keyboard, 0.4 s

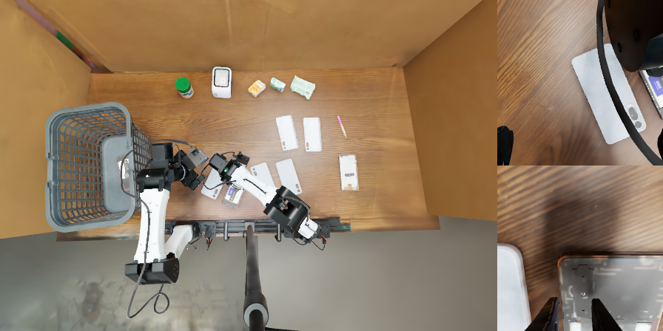R -66 990 93, -2 100 1, 92 2 -40, 22. L -206 826 113, 33 91 25, 64 -2 -77, 95. Camera 1019, 0 99 15, 100 0 0

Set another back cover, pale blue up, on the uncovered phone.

R> r1 x1
